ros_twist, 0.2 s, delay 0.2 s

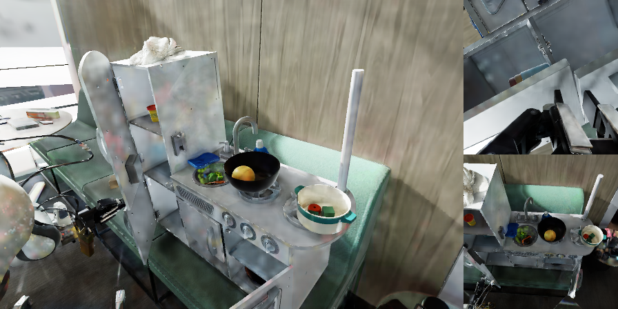R 621 60 315, 72 -69 1, 32 33 -89, 28. Camera -162 -318 880, 90 -2 -43, -3 -100 0

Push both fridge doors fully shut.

twist: {linear: {x: 0.048, y: -0.123, z: 0.013}, angular: {x: 0.05, y: -0.18, z: -0.02}}
gripper: {position: 0.028}
